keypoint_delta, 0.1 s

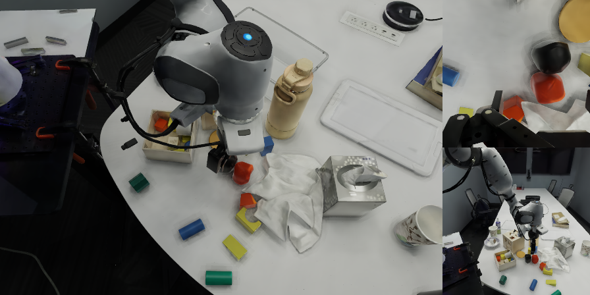R 21 610 290, -4 100 -2, 59 4 80, 88. Camera 745, 0 89 45, 100 0 0

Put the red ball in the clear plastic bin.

R523528497502504507510497501
